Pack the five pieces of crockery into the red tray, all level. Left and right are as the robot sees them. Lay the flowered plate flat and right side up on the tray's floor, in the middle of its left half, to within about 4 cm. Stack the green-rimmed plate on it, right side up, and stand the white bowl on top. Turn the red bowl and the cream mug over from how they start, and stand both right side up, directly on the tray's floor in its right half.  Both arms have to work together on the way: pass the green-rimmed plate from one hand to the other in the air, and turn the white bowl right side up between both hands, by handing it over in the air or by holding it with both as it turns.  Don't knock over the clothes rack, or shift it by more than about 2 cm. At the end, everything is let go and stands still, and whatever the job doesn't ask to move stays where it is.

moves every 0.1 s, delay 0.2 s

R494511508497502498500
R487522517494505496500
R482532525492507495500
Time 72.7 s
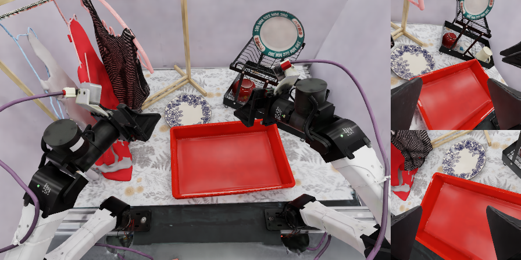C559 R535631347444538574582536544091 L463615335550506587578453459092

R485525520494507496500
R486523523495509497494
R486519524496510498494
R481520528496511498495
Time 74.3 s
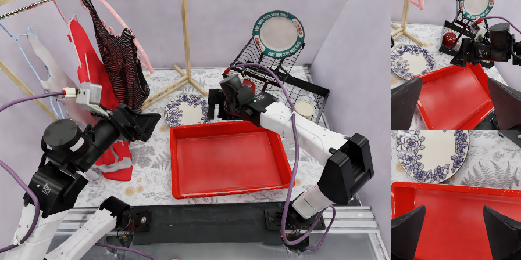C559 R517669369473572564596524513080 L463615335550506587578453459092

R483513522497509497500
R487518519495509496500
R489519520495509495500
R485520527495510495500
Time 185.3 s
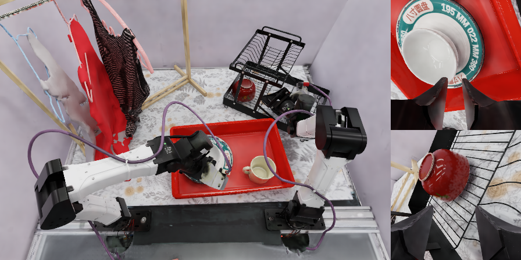C559 R573693406465522591567574507060 L499679323545588513459533415021

R497486504505497500500 L481481494
R497490502504497500500 L483478496
R497495500 L485480497
R497498498 L485482497
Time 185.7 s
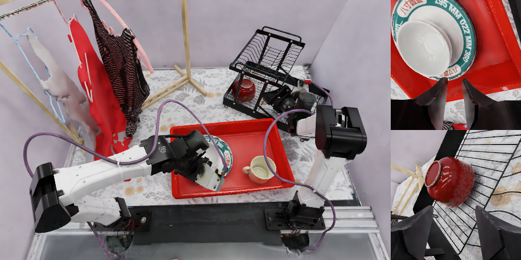C559 R573689408466518592567574511060 L495677321543590512458531415021

R497500498 L486484497
R498501498 L486483497
R499502498 L487484497
R500502499 L489486497
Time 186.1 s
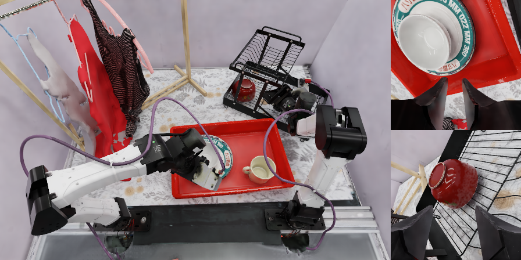C559 R572688408464516592566574513060 L493674320543590512459531414021

L490488498
L492489498
L493489499
L493489499
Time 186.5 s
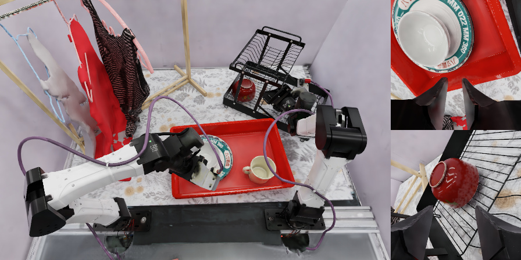C559 R572688407463516592566574514060 L492673320542590512459531414021

L494490499
L494491499
L496495499
L497499499
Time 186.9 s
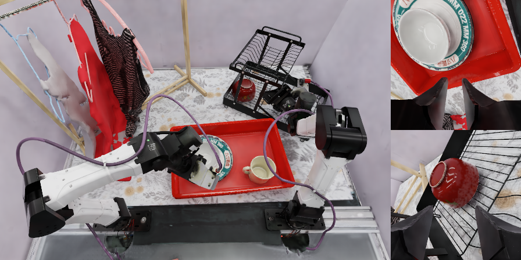C559 R572688407463516592566574514060 L491671320543590512459531414021

hold
hold
hold
hold
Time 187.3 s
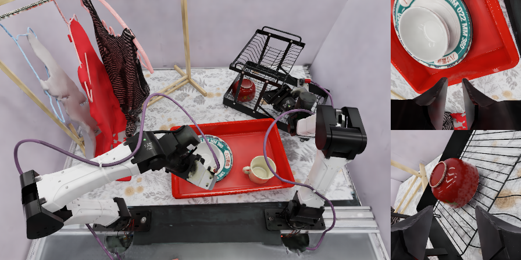C559 R572688407463516592566574514060 L490670319543590511459531414021

hold
R495503511499499500506
R490505523499498500506
R487506533499498500505
R483509536498497500500
R482511531497498501500
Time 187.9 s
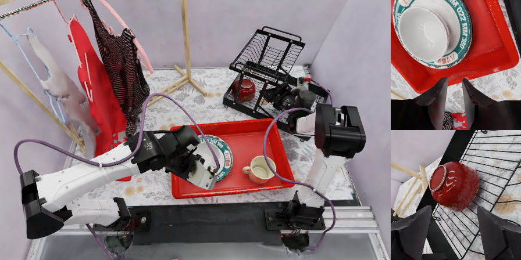C559 R572688411463515592566573515065 L490670319543590511459531414021

R484510528497499501500
R486509525497500501500
R488508522497501500500
R490507519497502500500
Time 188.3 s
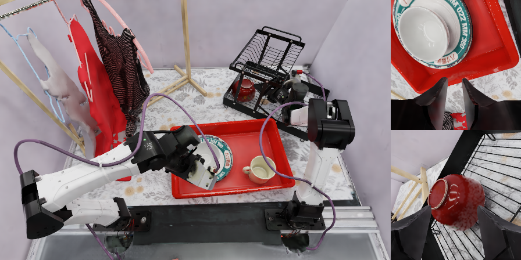C559 R567689420459514590565573518065 L490670319543590511459531414021

R493507513497502500500
R496507508497502500500
R497511505497502500500
R498513504497502500500
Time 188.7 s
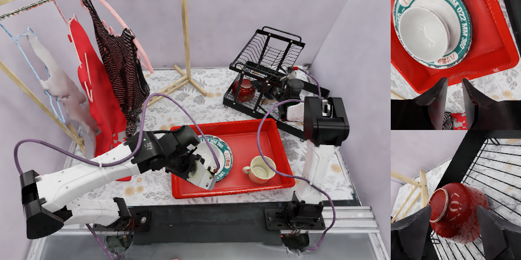C559 R565689425459514590566573518065 L490670319543590511459531414021

R498515504
R497515504
R497513504
R497512504
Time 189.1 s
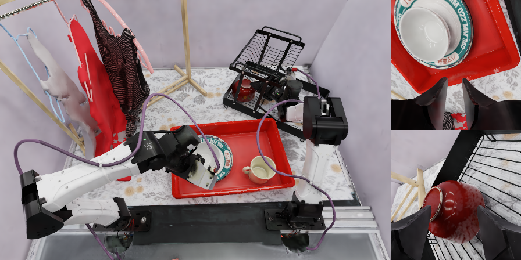C559 R565693425460516590565574516065 L490670320543589512459531414021

R497512504
R497512503
R497512503
R497512503
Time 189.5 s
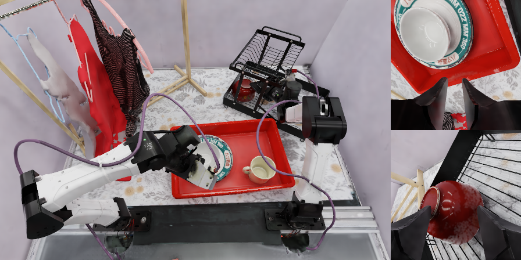C559 R565693425460514590565574517066 L490670320543589512459531414021

R497512502
R497512502
R497512502
R498512501
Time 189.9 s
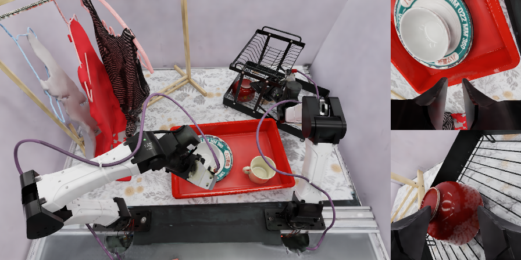C559 R565693426460514590565574517066 L490670320543589512459531414021

R498511499497500499500
R499511498497500499500
R499511497496500499500
R499511497496500499500
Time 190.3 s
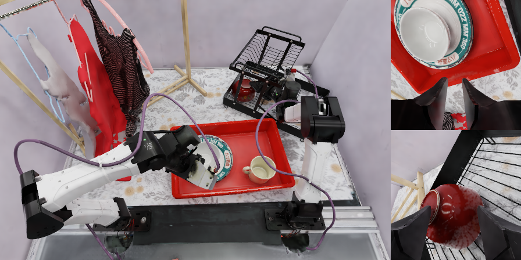C559 R565693427460513591565574518066 L490670320543590512459531414021

R505510494496499499500
R511510491496499499500
R519509487496498499500
R526509482495498499500
R533510477495497498500
R541510472494497498500
R545510470493497498500
R545510469493497498500
R543510468493497498500
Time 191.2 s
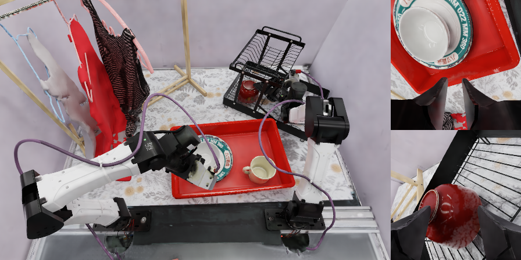C559 R570693424458513590565573520067 L490670320543590511459531414021

R540510467493497499500
R539510467493496499500
R539510467493496499500
R539510466493496499500
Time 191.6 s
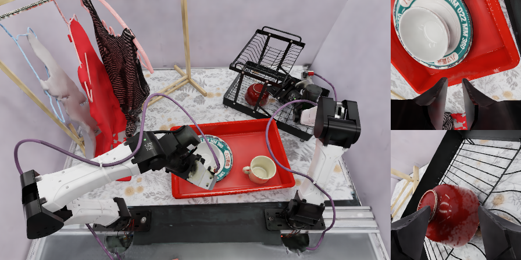C559 R583693419457515589566573520068 L490670320543590511459531414021

R539510465492497499500
R538510465492497500500
R537509464492497500500
R537509465493497500500
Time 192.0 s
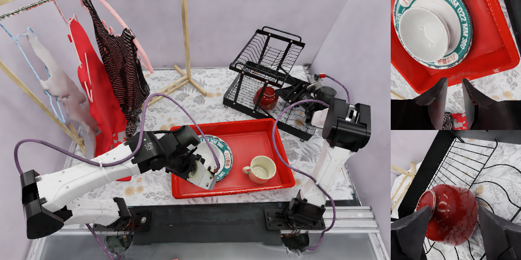C559 R592693414455517588566572520068 L490670320543590511459531414021

R537509465493497500500
R528509471494497500500
R518508478495498500500
R508495484495499501500
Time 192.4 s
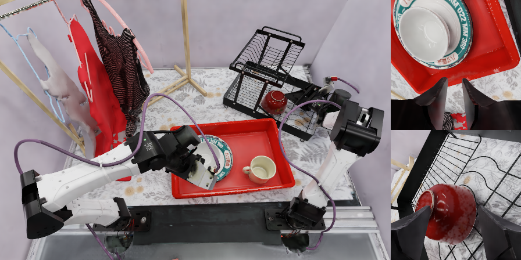C559 R602693408453519586566572520068 L490670320543590511459531414021

R502482488496500501500
R500469489496500501500
R499457492
R501458494501500500517
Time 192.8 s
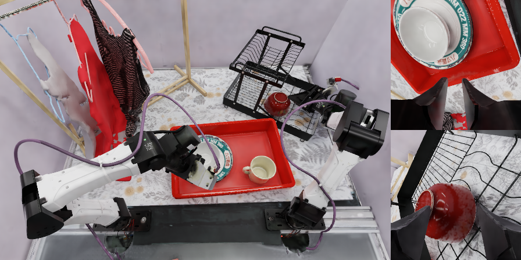C559 R604693406453522585566573518067 L490670320543590511459531414021

R504458498505500498517
R504464500507500498514
R504469499507500498500
R504469500507499498500
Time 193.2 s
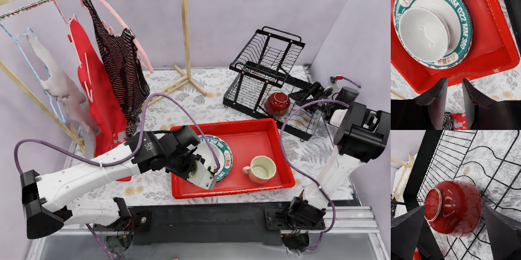C559 R603690404453527584565575512083 L490670320543590511459531414021

R503468499507499498500
R503470499507499498500
R499474499511497492500
R494483498513495486500
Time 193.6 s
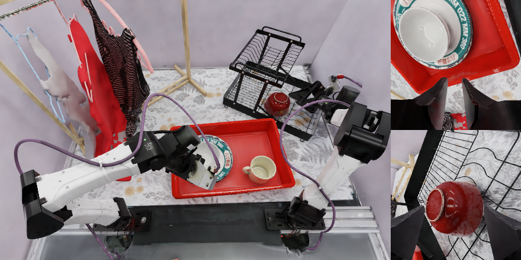C559 R603688405454526585565575512084 L490670320543590511459531414021

R489493497514494481500
R486501495515493478500
R482507494515493477500
R481509495515493476500
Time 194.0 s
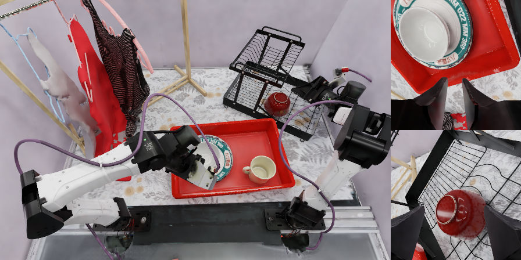C559 R603679404454521586575562525084 L490670320543590511459531414021

R484509496515494475500
R486507496516495474500
R487506496515496475500
R488506496514497477500
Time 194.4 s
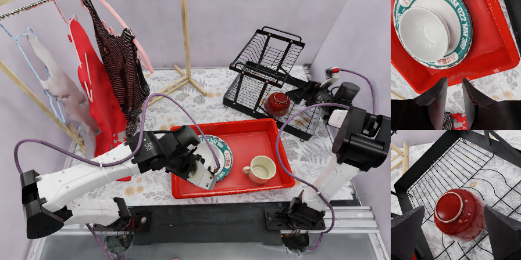C559 R598680403452519585583541538084 L490670320543590511459531414021

R490507497512497481500
R491509498511498482500
R491510497510498483500
R490510496510498483500
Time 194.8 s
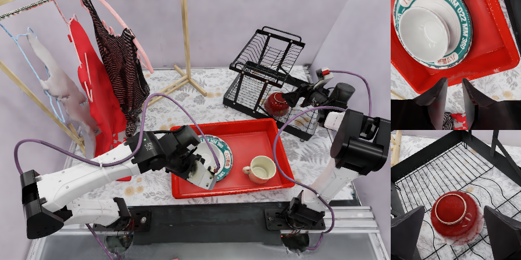C559 R595678402451517585587519546084 L490670320543590511459531414021

R493509497507498487500
R496508498505500492500
R498509498502500495500
R498510498
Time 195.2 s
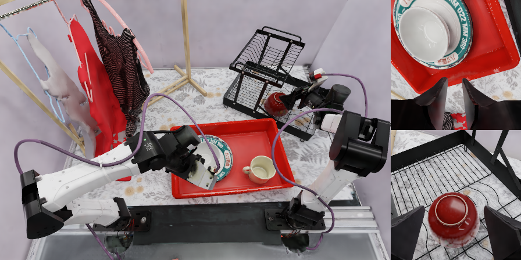C559 R593679402450516585587505549084 L490670320543590511459531414021

R498511497
R497511497
R497511497
R498508498
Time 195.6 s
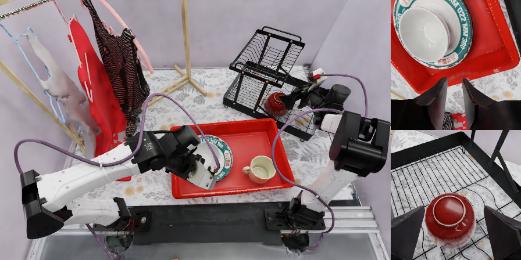C559 R593679402451516586587501550084 L490670320543590511459531414021

R499504500
R501502501
R501502501
R500503500
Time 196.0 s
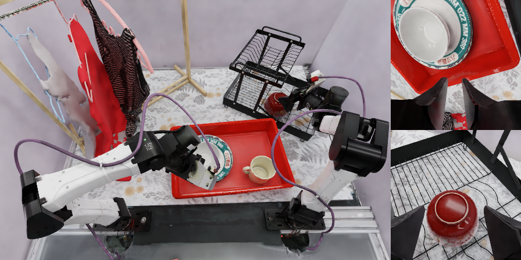C559 R592680402451517586587501549084 L490670320543590511459531414021

R500503500
R500503500
R500503500
R500503500
R500503500
R500503500
R500503500
R500503500
R500503500
R500502500
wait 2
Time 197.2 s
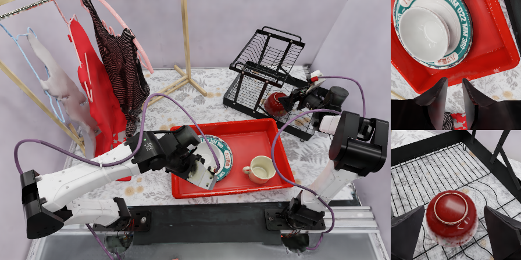C559 R592681402451517586587501549084 L490670320543590511459531414021

hold
R495504506
R490509512
R490508512
R490505515501501500494
R494497516503501500494
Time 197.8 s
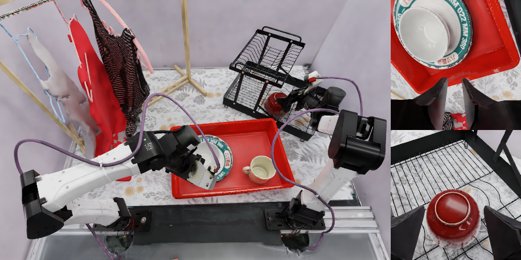C559 R590684402451519585587502550084 L490670320543590511459531414021

R495493518504502500495
R496492517504501500500
R499491514504501500500
R501492511504501501500
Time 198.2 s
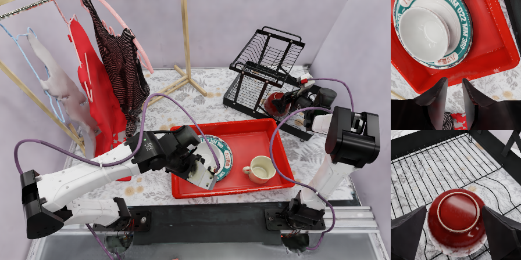C559 R587688405451520585587503550079 L490670320543590511459531414021

R502494510504501501500
R501496509504501501500
R500498508503501501500
R500497507
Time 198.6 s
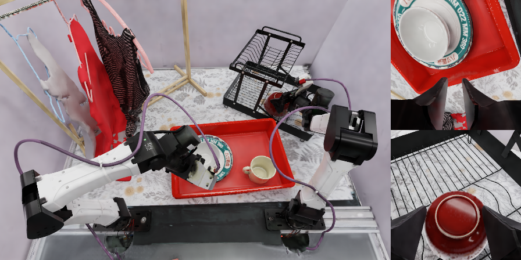C559 R587690406451519585587502549079 L490670320543590511459531414021

R499496506
R499495505
R499494505
R499494504
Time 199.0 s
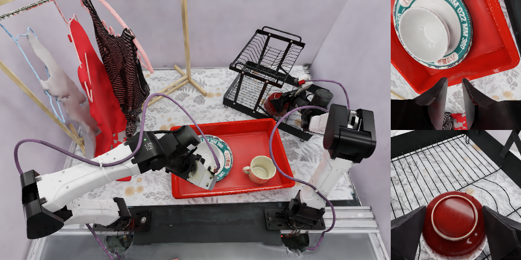C559 R587691407452518586587501548079 L490670320543590511459531414021

R499494504
R499494504
R499495504
R499495503
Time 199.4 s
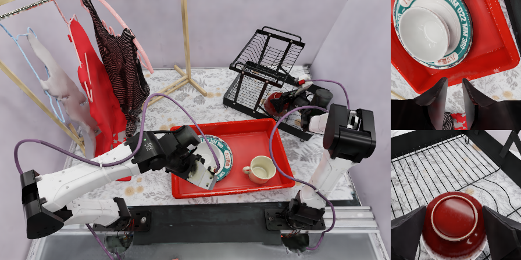C559 R587691407452518586588501548079 L490670320543590511459531414021

R500496503
R501497501
R502497501
R501498500
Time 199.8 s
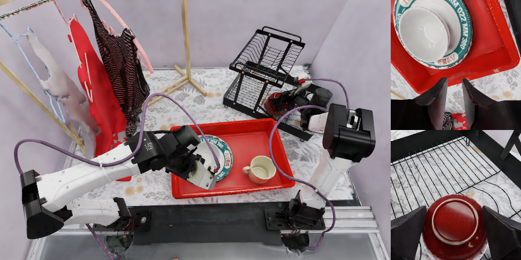C559 R587690408452518586588502548079 L490670320543590511459531414021

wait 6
R501499500501500499493 L505494505496497494500
R501498500501500499493 L510489510492494488500
R501497500500500499488 L516484514488492481500
R501497500500500499493 L523478515486491477500
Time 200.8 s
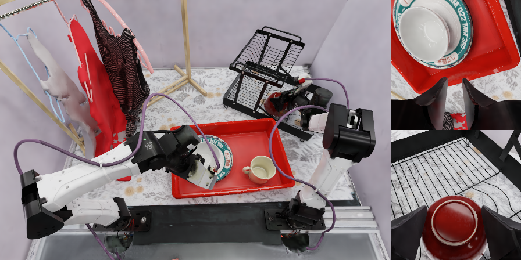C559 R587690408452517586588502548075 L490670320543589511460530413021

R501497500500500500460 L528473513485492473500
R501498499500500500460 L531470513485492472500
R508495494500500500460 L532467513486492471505
R516491490500500499460 L533465513486492471505
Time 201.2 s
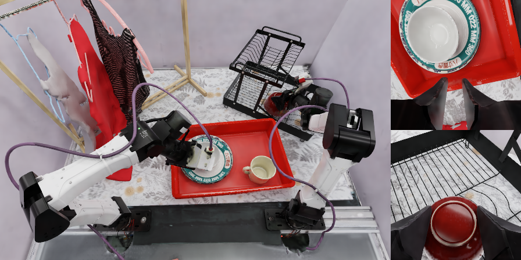C559 R587689408452517586587502548064 L491669326555583506476523406021

R521484485499500501460 L533464514486492470505
R525476480 L532463515486492470500
R522464477499500505490 L530464514487493472500
R515453475500499507490 L527468511488494474500
